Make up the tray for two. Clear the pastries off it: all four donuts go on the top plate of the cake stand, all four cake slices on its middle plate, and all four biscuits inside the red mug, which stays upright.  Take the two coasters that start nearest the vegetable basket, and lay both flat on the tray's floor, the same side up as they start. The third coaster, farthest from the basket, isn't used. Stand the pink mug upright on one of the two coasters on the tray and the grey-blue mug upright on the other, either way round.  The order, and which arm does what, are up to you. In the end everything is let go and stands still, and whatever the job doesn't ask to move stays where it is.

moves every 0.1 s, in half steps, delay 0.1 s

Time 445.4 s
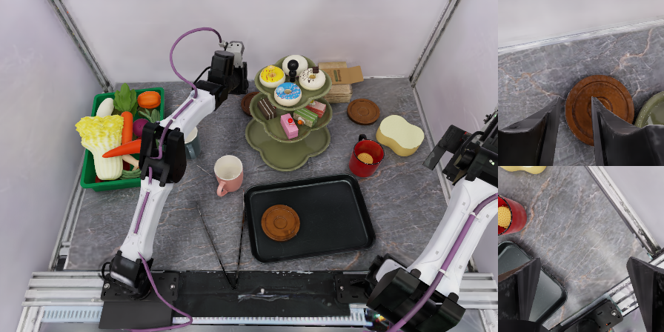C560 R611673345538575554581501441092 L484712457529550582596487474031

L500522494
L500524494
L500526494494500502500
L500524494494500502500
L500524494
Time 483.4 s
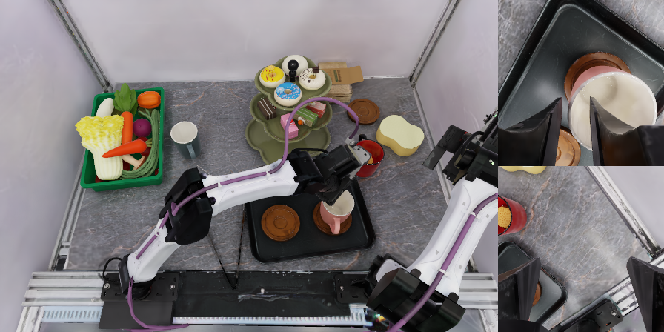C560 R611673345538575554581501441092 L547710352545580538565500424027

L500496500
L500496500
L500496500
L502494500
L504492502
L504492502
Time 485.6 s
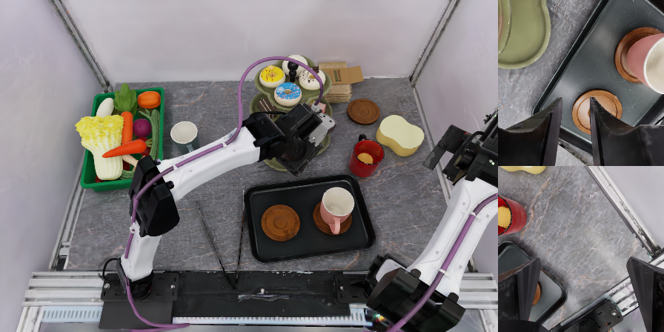C560 R611673345538575554581501441092 L524694364542583537566500425027

L425488539500502498500
L441484536
L441480536502502496500
L442480534502502496500
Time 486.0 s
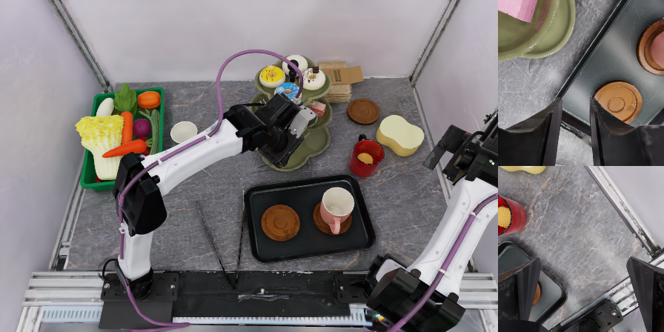C560 R611673345538575554581501441092 L513694370541584536567500426027

L427484537
L442482534
L441482536502502498500
L442482532
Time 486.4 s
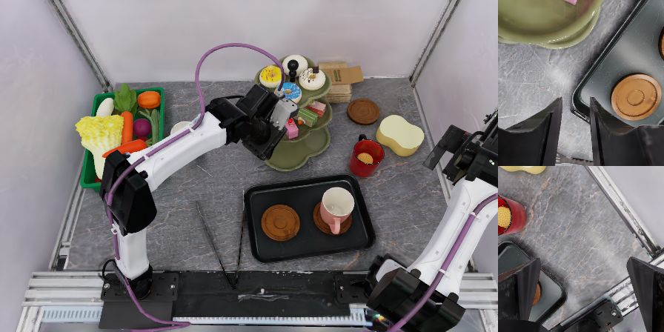C560 R611673345538575554581501441092 L502693376540584536568499427027

L427486535500504500500
L438488528
L436486530
L434490524498502500500
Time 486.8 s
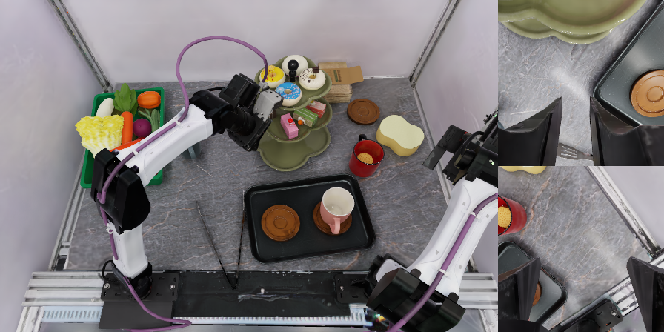C560 R611673345538575554581501441092 L493693382539584537569500428027

L422492525
L435490520
L433490520496502502500
L435492518496504502500
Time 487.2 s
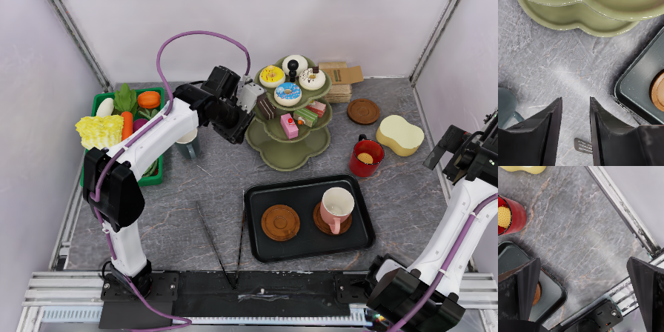C560 R611673345538575554581501441092 L482693388538585537570500429027

L422492523494504502500
L439490520
L436488524
L440486526496504500500
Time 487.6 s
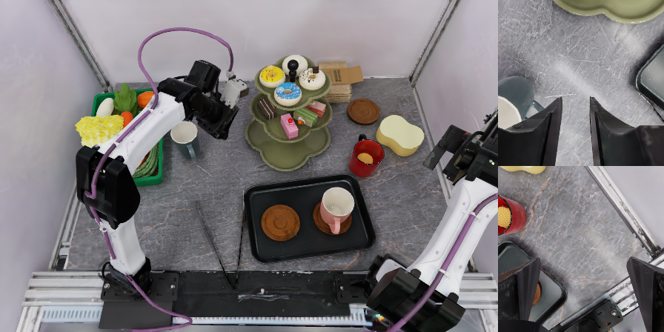C560 R611673345538575554581501441092 L471694391536586536571499430027

L432486533
L446488528
L442502528494502500500
L442510526490502501500
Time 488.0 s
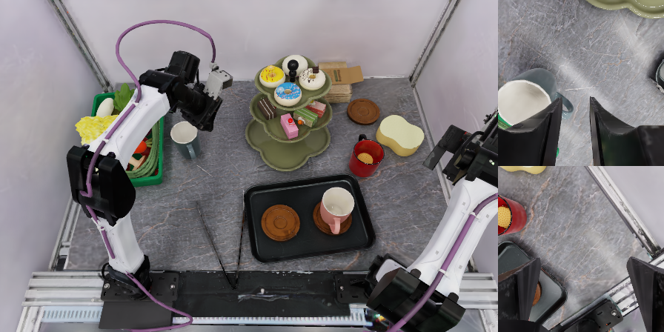C560 R611673345538575554581501441092 L461691397536586537572500431027

L432510533490502501500
L444506528492500501500
L442506528494500500500
L446504530494500500500
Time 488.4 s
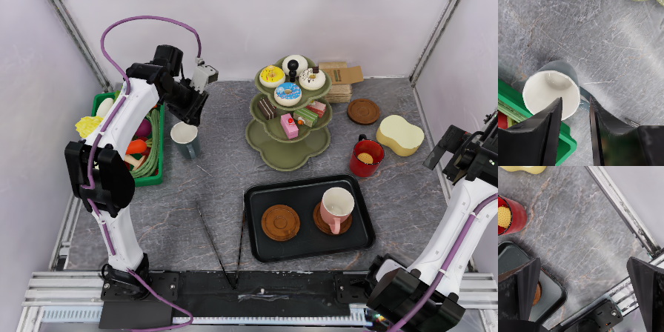C560 R611673345538575554581501441092 L451691402533587537574500432027

L435504540494498498500
L444506534494498498500
L444514528494498498500
L459516519492500497500
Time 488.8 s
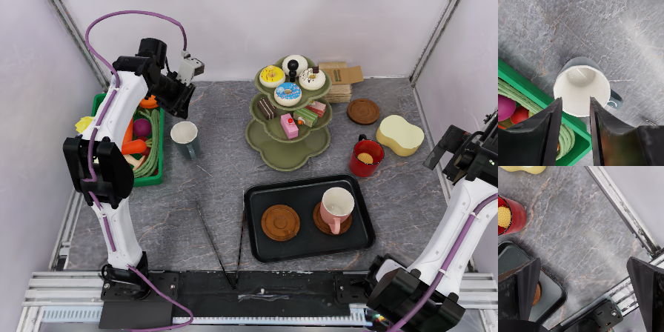C560 R611673345538575554581501441092 L441692408532587538576501435027

L464514522494502498500
L464514522
L475514512
L486518505494502498500
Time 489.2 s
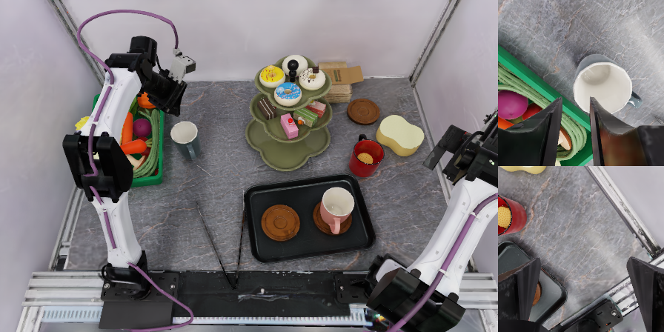C560 R611673345538575554581501441092 L436693412531587538576501435027

L496522500494502496500
L500524500496502496500
L498530500494502496500
L498534500
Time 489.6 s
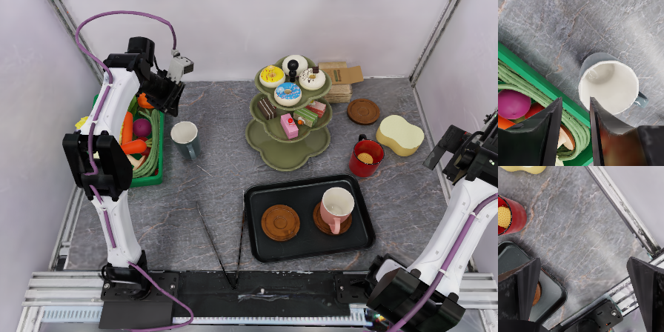C560 R611673345538575554581501441092 L435695411531588537576500435027

L496528504
L496530504
L498522504
L498516504
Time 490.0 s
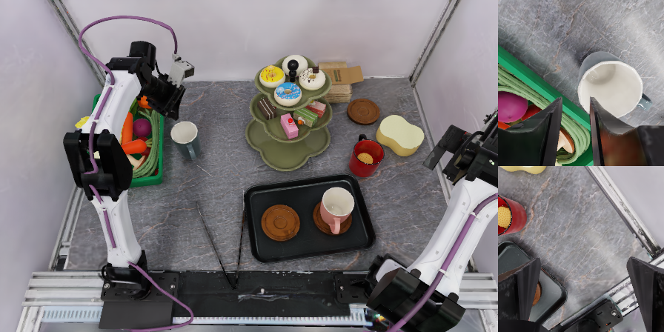C560 R611673345538575554581501441092 L435698411531588536576500435027

L500510504
L500510502
L500510502
L500510500
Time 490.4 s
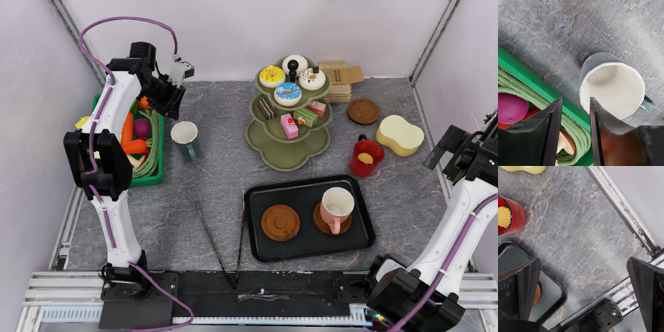C560 R611673345538575554581501441092 L435698412532588537576500435027

L498510500
L500510500
L500510500
L502510500
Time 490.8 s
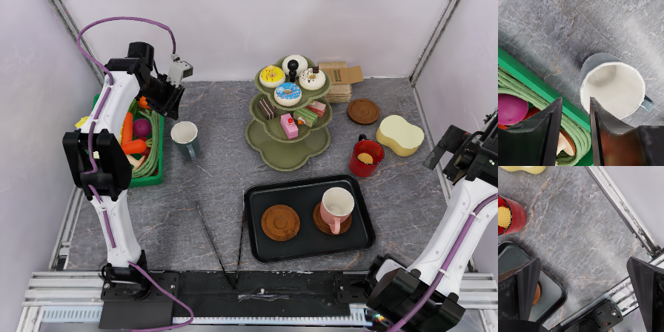C560 R611673345538575554581501441092 L435698412533587536575498434027

L502506500
hold
hold
hold
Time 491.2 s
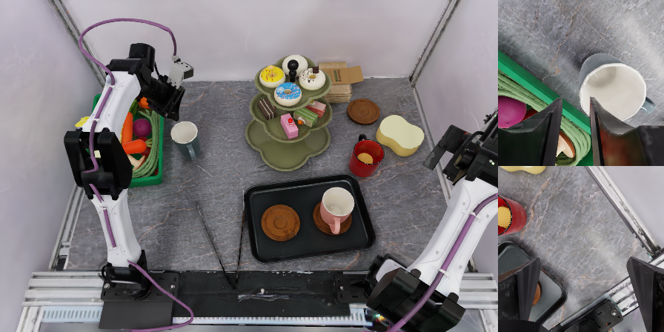C560 R611673345538575554581501441092 L435699412533587535575498434027

hold
L502512494502498500500
L505528490
L505538488
L504520496508498501500
L505490508514498501500
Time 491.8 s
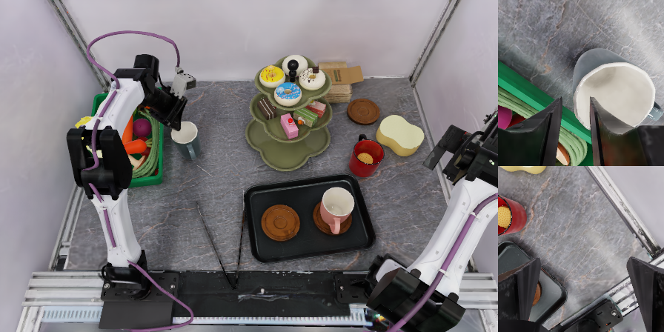C560 R611673345538575554581501441092 L435710409533590530575494435027

L505480512516498501500
L503474512516498501500
L501478508514498501500
L502474506512498501500
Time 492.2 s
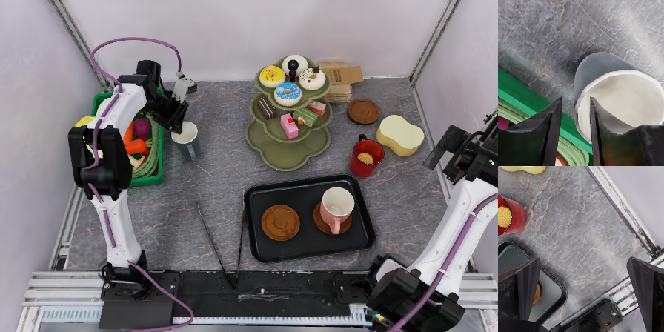C560 R611673345538575554581501441092 L435713409533589531575495434027

L502476506510498501500
L504476506510498501500
L504482504510498501500
L504486500508498501500
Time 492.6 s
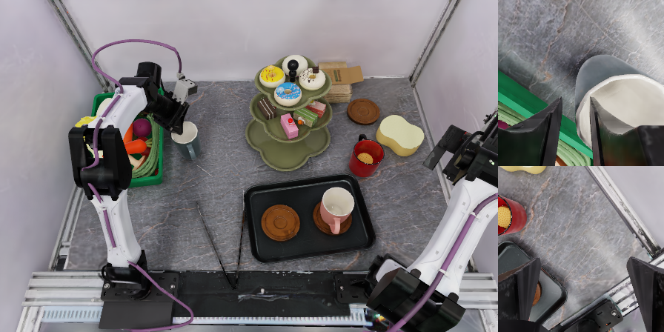C560 R611673345538575554581501441092 L435715410533589532575496434027

L502480502508498501500
L502472504510498501500
L504468504510498501500
L504468502508498501500
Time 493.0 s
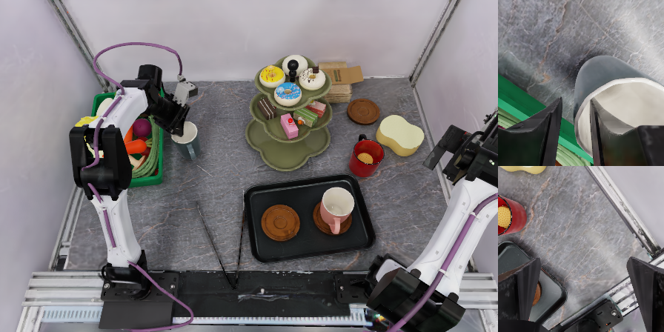C560 R611673345538575554581501441092 L435716410533588533575496434027

L504468502508498501500
L502466502508498501500
L502468502508498501500
L500476502506498500500
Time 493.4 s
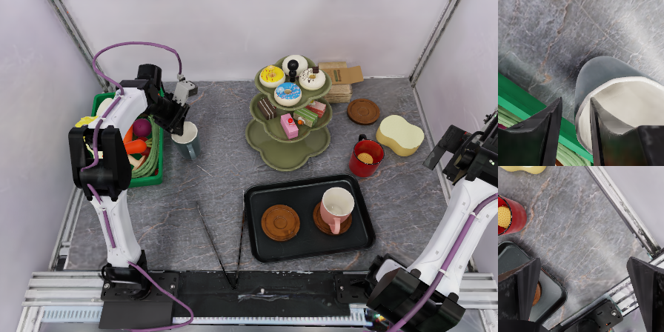C560 R611673345538575554581501441092 L435714410533588534575497434027

L500490500
L500504498
L498512498
L498510498
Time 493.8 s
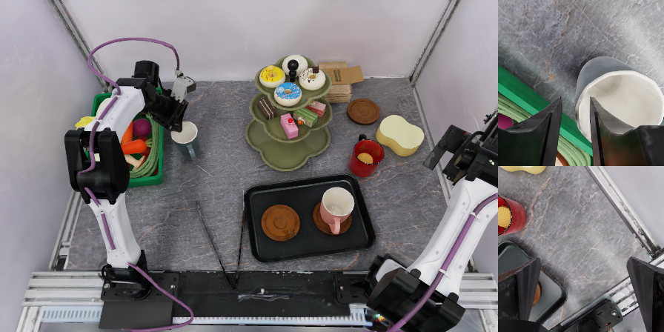C560 R611673345538575554581501441092 L435711410533587537576498435027

L500508500
L500508500
L500508500
L500508500
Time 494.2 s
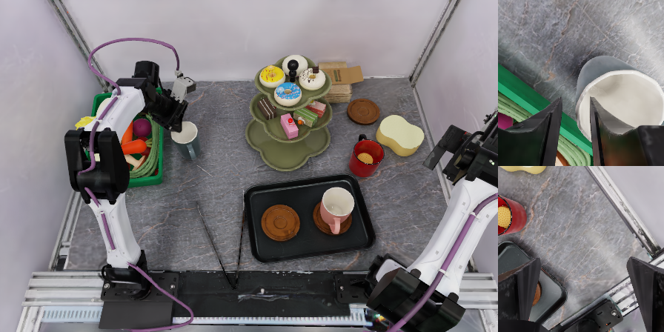C560 R611673345538575554581501441092 L435711410533587537576499435027

L502508500
L502508500
L502508500
L500506500498500500472
L500508500498500500472
L500506500498500500482
L500506500498500500495
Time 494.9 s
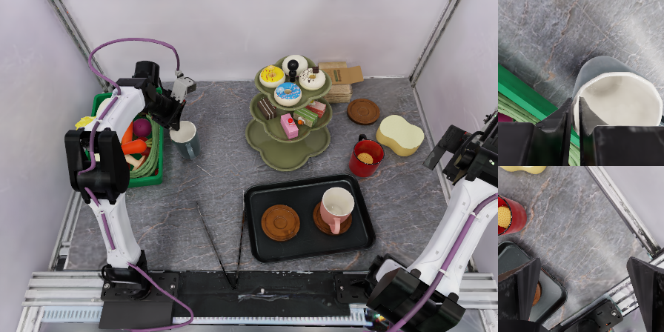C560 R611673345538575554581501441092 L435711410533587537576499435006

L500506500498500500495
L500506500498500500495
L500494496
L499482492502500500495
L499466484496500500495
L498450474492500501495
L499418488496500502495
L501388510504500500495
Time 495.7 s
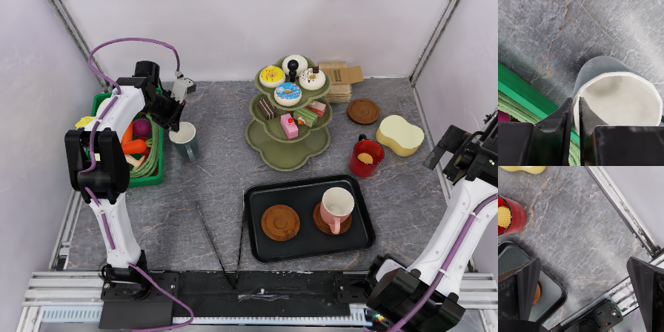C560 R611673345538575554581501441092 L434710408532589532576496436006

L505394520510502497495
L505420510510502497495
L505454490
L505472484
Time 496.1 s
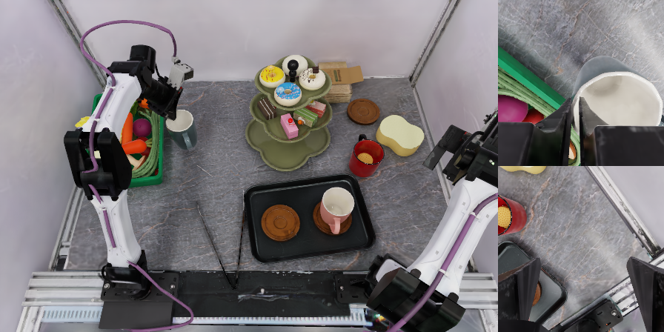C560 R611673345538575554581501441092 L434701412531588535576499436006

L505468490
L506466496506502496495
L506466500508502497495
L506464504508502497495
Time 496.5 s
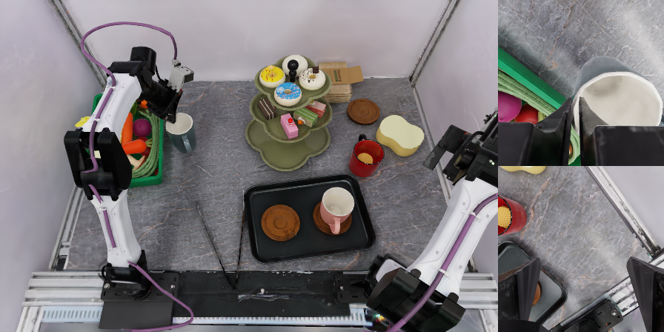C560 R611673345538575554581501441092 L434702410531589533576497436006

L506466504508502497495
L506468504508502497495
L506478500506502496495
L506484498
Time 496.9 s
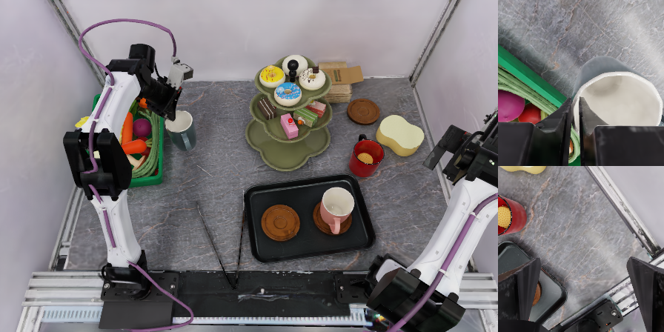C560 R611673345538575554581501441092 L434699411531588534576498436006

L504486498
L502492498
hold
L500504500
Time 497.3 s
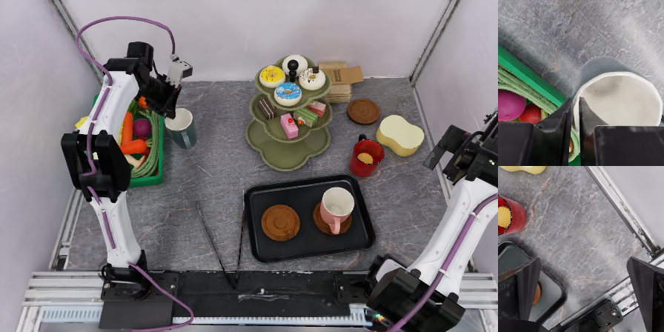C560 R611673345538575554581501441092 L435697410533587536576498435006

L500506500
L500506500
L500506500
L500506500
L500506500
L500506500
L498506500
L498506500
L521500481500496500495
L544492465500494500495
L559488454502492500495
L567472450504490500495
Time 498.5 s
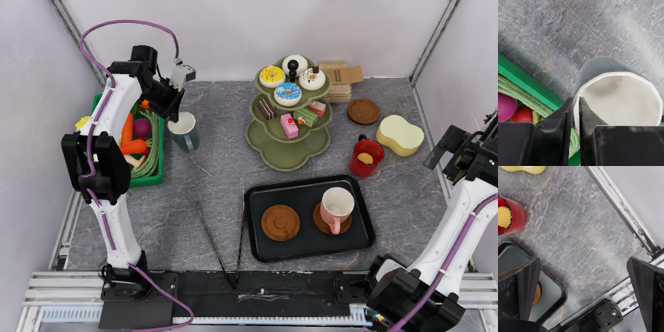C560 R611673345538575554581501441092 L441698405534588533575496434006

L561468454506488502495
L551474455506486502495
L551484453504486504495
L551490451502486504495
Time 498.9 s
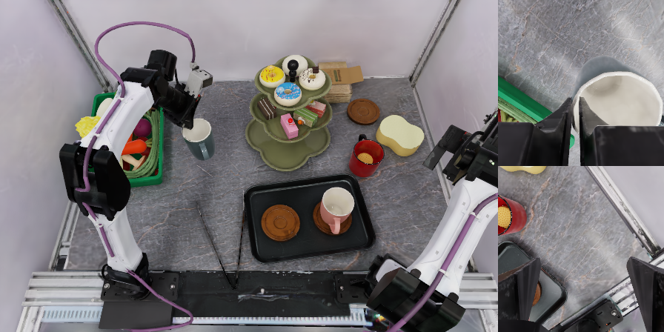C560 R611673345538575554581501441092 L453693396535587534574497433006

L553490455502488504495
L555488458504488504495
L555490458504486504495
L553492457504486502495
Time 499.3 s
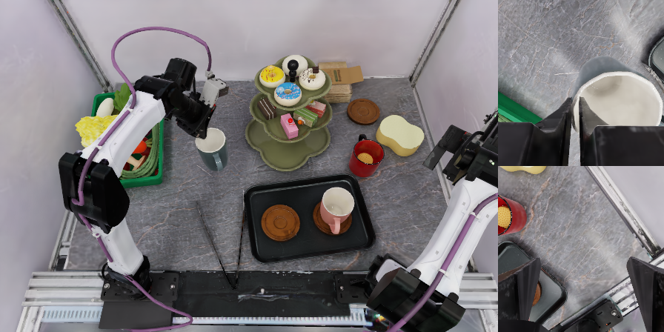C560 R611673345538575554581501441092 L462691387535588533573497432006

L555494458506486502495
L555496460506486502495
L557498464506486502495
L559500464506486502495
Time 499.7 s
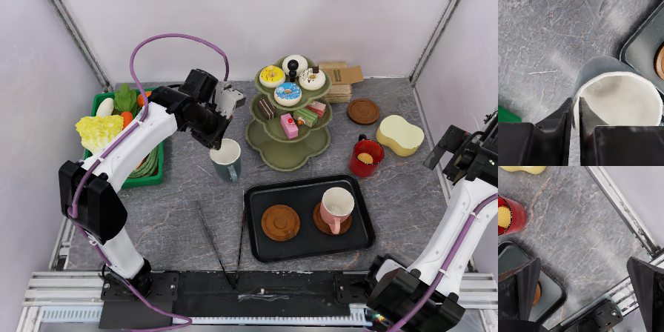C560 R611673345538575554581501441092 L474690376535588532572497431006

L560504466508484501495
L559506464508484501495
L559508464508486501495
L560508466508486501495
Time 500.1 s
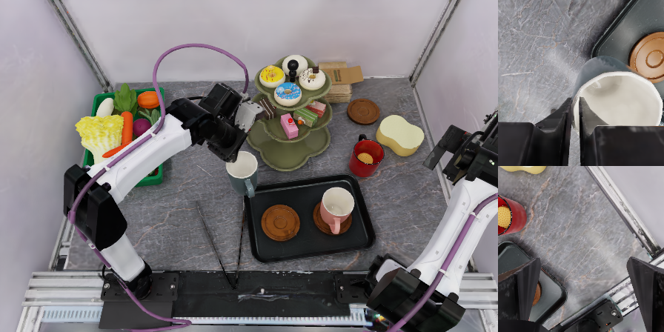C560 R611673345538575554581501441092 L484691367534588532572497430006

L562508468508488501495
L562512466508488501495
L564516466508490501495
L562520470506490500495
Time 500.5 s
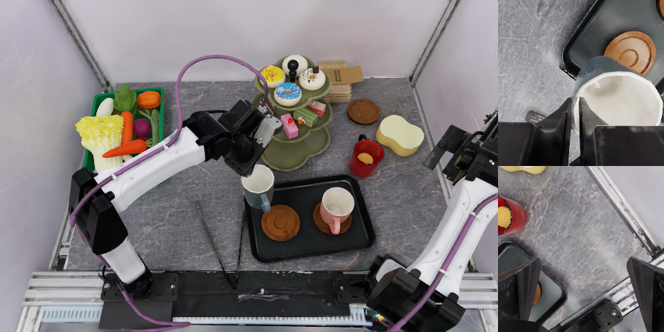C560 R611673345538575554581501441092 L496691356535588531570497428006

L545522487506490502495
L540524495506488502495
L536526504506488504495
L538524505508488505495
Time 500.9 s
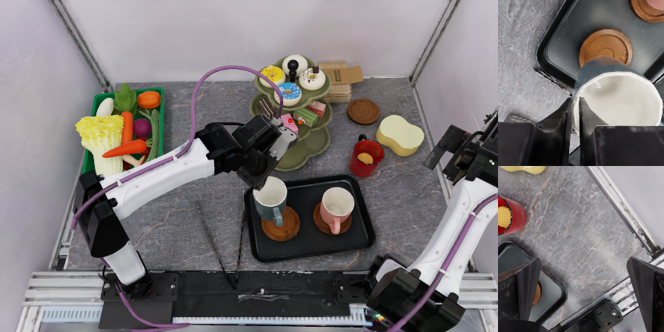C560 R611673345538575554581501441092 L501692349536588530569497428006

L538520507508490503495
L535514510508490501495
L533508516510488499495
L531506520510488499495
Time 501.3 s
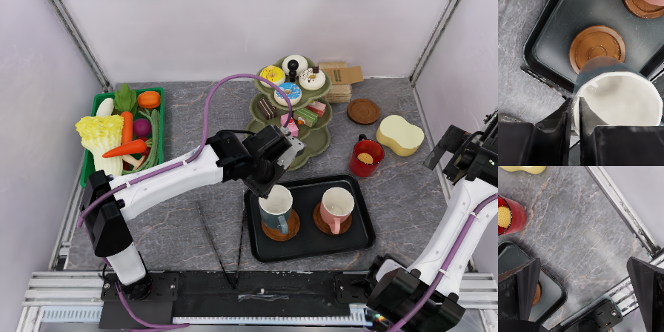C560 R611673345538575554581501441092 L505694345535589529568497427006

L533506520510488499495
L533506520510490499495
L533504522510490499495
L528502524510490499495
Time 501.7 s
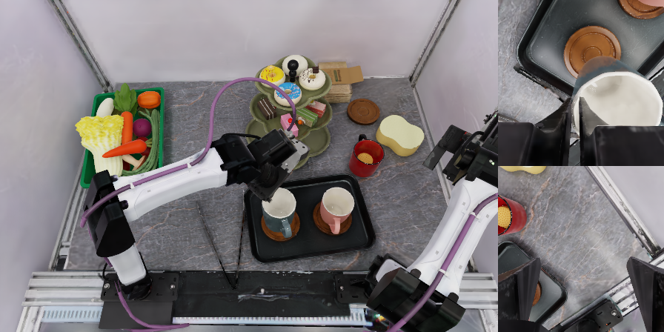C560 R611673345538575554581501441092 L507695343534589529568498427006

L524502528510490499495
L520502529510490499495
L518502531510490499495
L518502531510490499495
